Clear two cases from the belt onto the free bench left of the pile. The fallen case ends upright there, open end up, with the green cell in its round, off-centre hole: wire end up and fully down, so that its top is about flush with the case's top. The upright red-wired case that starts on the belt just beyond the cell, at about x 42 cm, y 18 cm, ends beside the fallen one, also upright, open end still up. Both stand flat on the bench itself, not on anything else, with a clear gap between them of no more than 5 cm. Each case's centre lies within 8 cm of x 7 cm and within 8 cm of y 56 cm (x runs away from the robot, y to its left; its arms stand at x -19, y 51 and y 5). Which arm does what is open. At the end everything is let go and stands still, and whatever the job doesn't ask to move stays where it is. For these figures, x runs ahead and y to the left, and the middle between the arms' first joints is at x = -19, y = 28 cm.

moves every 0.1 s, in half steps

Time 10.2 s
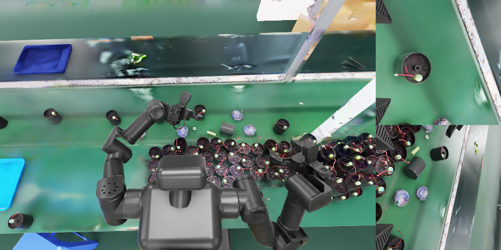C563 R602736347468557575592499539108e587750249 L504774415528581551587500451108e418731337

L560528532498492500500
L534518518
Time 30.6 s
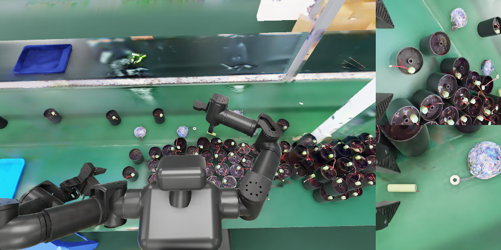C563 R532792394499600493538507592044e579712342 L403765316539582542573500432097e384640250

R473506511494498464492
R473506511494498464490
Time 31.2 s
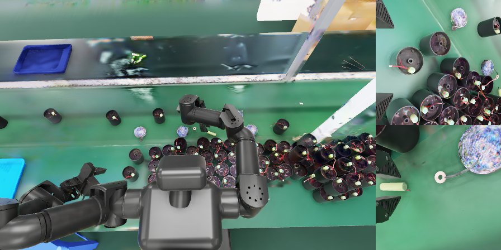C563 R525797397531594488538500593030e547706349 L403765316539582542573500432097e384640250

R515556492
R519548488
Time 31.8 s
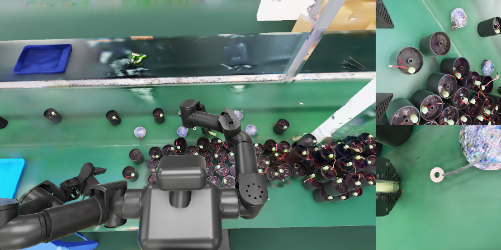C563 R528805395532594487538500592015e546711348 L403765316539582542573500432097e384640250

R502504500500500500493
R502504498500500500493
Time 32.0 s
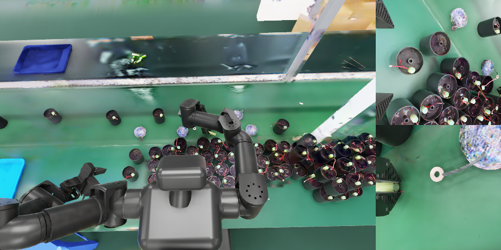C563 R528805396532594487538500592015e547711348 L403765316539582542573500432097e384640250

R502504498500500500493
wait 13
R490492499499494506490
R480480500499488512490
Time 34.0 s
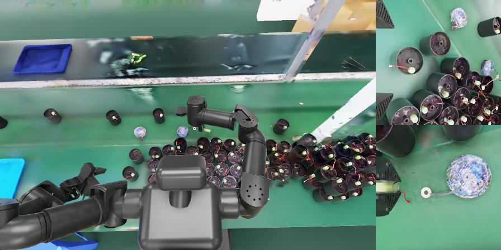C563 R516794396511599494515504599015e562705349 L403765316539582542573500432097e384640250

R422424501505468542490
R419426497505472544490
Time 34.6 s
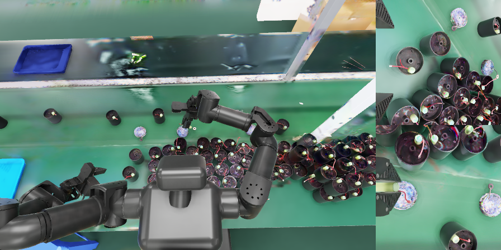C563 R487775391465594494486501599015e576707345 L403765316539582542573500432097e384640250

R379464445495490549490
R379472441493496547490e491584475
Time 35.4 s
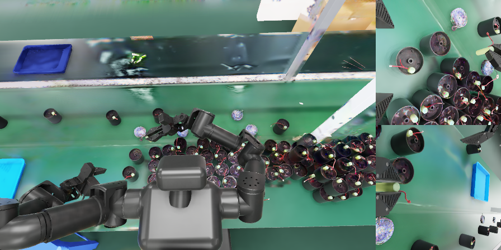C563 R438765367416552485481499598015e566738332 L403765316539582542573500432097e384640250

R397496443490498537490e440574446
R404504450490498533490
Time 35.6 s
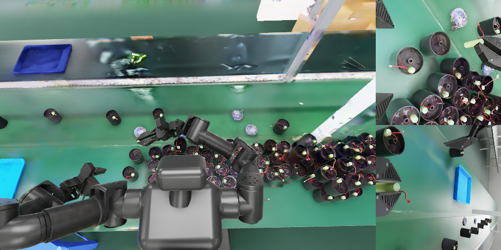C563 R427764362410540482480499598015e560745327 L403765316539582542573500432097e384640250

R435526473494500517490
R460544482496500504490
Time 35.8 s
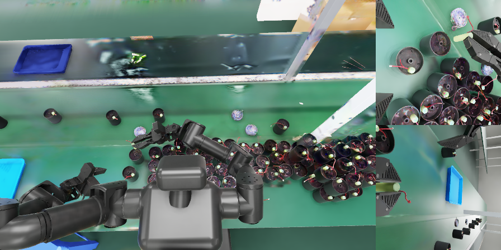C563 R421767359408535482480500598015e556748324 L403765316539582542573500432097e384640250

R481540494
R494534497
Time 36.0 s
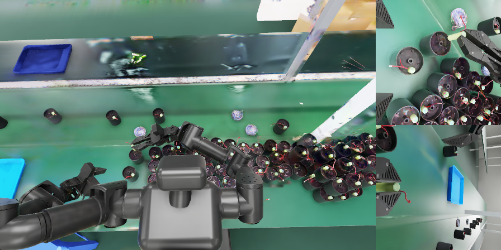C563 R420771359408535482481500598015e554749323 L403765316539582542573500432097e384640250

R500524500
R500518498e507494507
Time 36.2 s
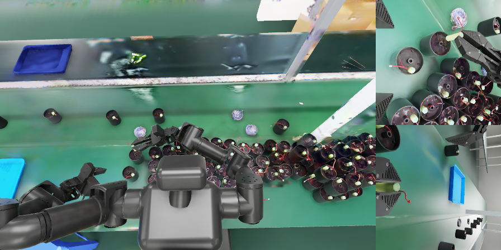C563 R420773359408535482481500598015e554749323 L403765316539582542573500432097e384640250

R498508498e507492509
R502504502
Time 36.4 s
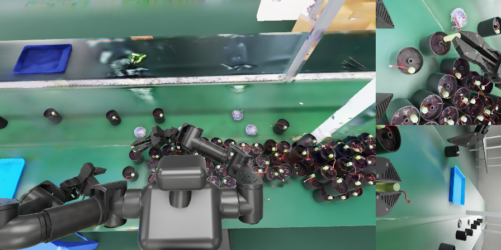C563 R419774358408535481480500598015e555748324 L403765316539582542573500432097e384640250

R502498504
hold
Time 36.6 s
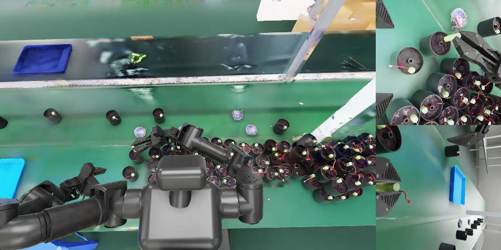C563 R420774358408535482480500598015e555748324 L403765316539582542573500432097e384640250

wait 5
R500502500
R500504500
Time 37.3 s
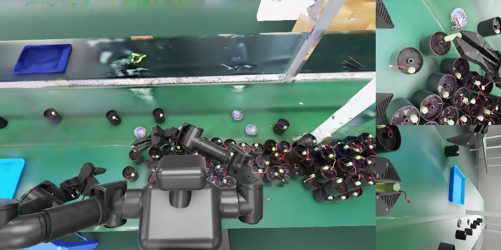C563 R420774359408535482480500598015e555748324 L403765316539582542573500432097e384640250

R500510500
R500514502
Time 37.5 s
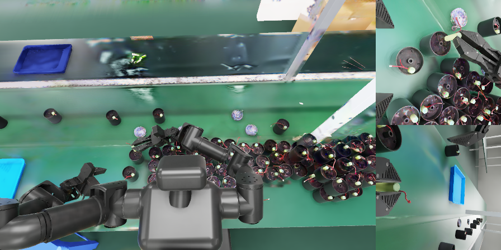C563 R420775359408535482481500598015e555748324 L403765316539582542573500432097e384640250

R500518502
R500518500e503494506
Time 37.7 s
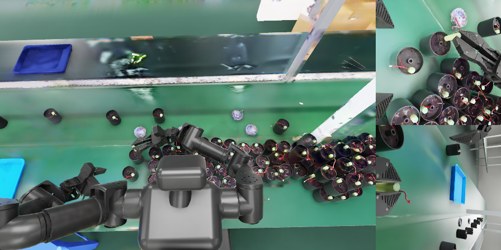C563 R420776359408534482481500598015e555748324 L403765316539582542573500432097e384640250

R500518498e503494508
R502518502
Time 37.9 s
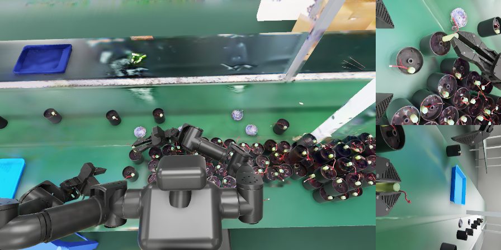C563 R420777359408534482480500598015e555747325 L403765316539582542573500432097e384640250

R502516502
R500514500
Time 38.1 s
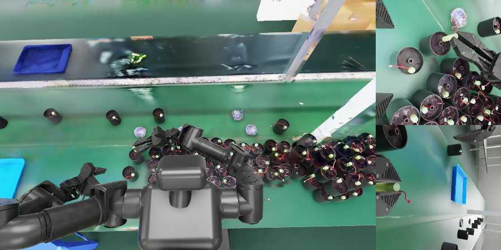C563 R420779360408535482481500598015e555747325 L403765316539582542573500432097e384640250

R500512500
R500514498
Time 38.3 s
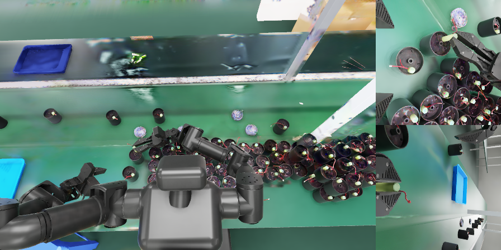C563 R420779360408535482481500598015e555748325 L403765316539582542573500432097e384640250

R500514498e503494506
R500516496e503494508
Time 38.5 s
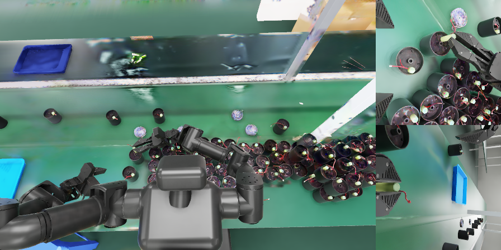C563 R420780359408534482480500598015e554747325 L403765316539582542573500432097e384640250

R502510500
R502508500
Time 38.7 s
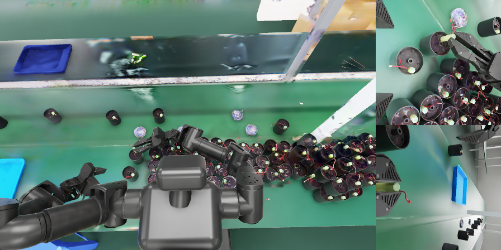C563 R420780359408534482480500598015e555747325 L403765316539582542573500432097e384640250

R502506500
R502506500
R502506500
R502506500
R502506500
R500504500
R500504500
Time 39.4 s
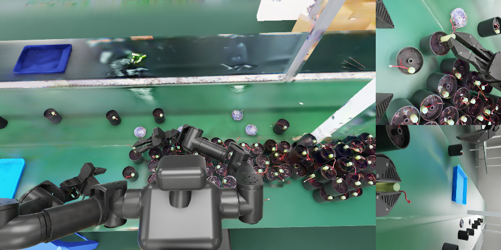C563 R420781359408535482480500598015e555747325 L403765316539582542573500432097e384640250

hold
hold
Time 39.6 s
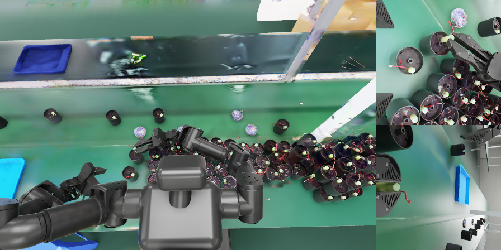C563 R420782359408536482481501598015e555747325 L403765316539582542573500432097e384640250

R498490500
R498492500
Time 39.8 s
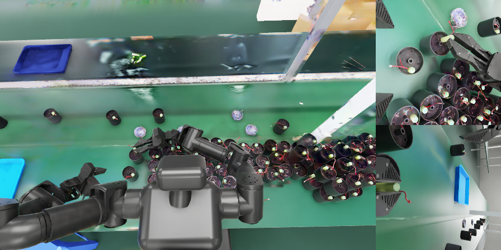C563 R420782359408535481480500598015e555747325 L403765316539582542573500432097e384640250

R498494500
R498496502
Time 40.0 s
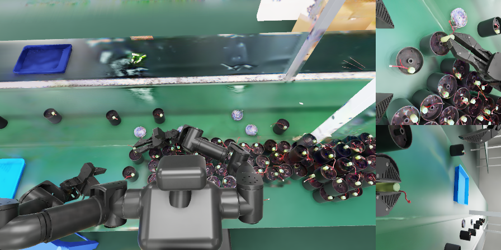C563 R420782359408535482480500598015e555747325 L403765316539582542573500432097e384640250

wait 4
R500504500
R500510500
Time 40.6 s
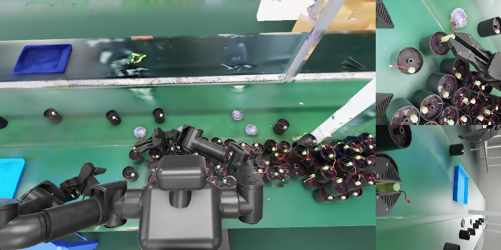C563 R420782360408535482481500598015e554747325 L403765316539582542573500432097e384640250

R500514498
R502516498
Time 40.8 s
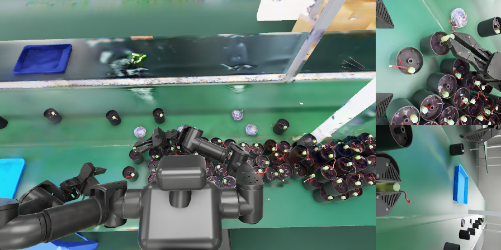C563 R420782360408534482481500598015e554747325 L403765316539582542573500432097e384640250

R502512498500500500514
R500508498500500500514
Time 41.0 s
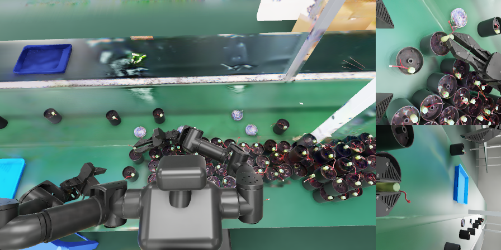C563 R420783360408534482481500598020e554747325 L403765316539582542573500432097e384640250

R500504498500500500512
R500502496500500498505
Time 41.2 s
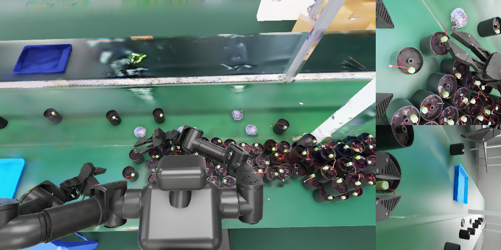C563 R420783360408534482481500598027e554747325 L403765316539582542573500432097e384640250

R500504496
R500502496
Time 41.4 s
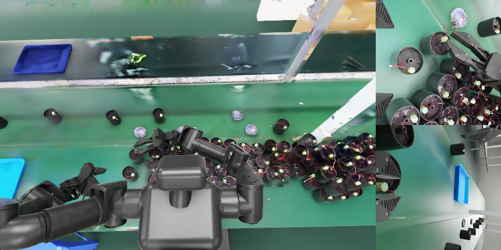C563 R420783359408535482481500598028e554747325 L403765316539582542573500432097e384640250

hold
hold
R510488503
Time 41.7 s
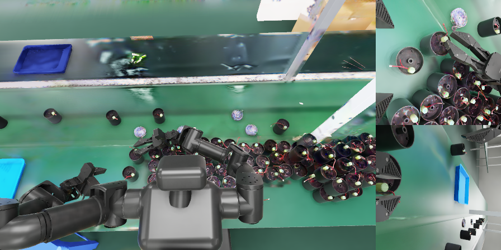C563 R420783359408535482481500598028e555747325 L403765316539582542573500432097e384640250

R521472504
R540446512500500502509
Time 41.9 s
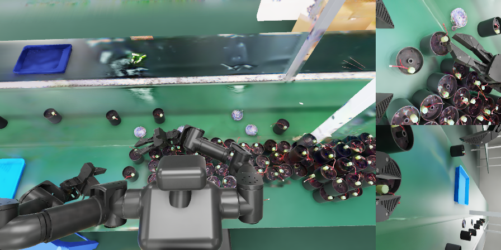C563 R423780359408535481480501598028e558746325 L403765316539582542573500432097e384640250

R552430514500500502509
R560428520502500500523
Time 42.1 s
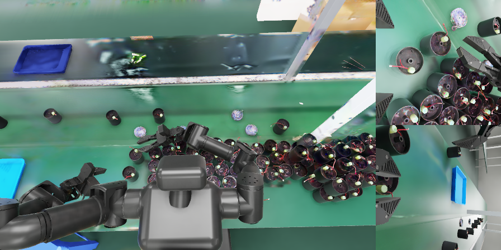C563 R428774360408535481480501598036e563745326 L403765316539582542573500432097e384640250

R562428517502500500519
R550444515502502502521
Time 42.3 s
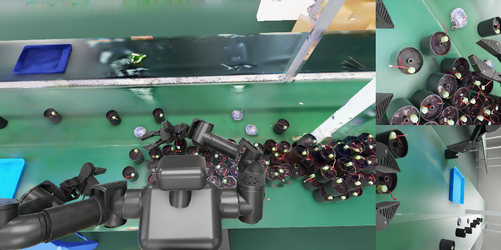C563 R434767362408535482481500598050e569742327 L403765316539582542573500432097e384640250

R535458510502502502513
R517480504500500500507
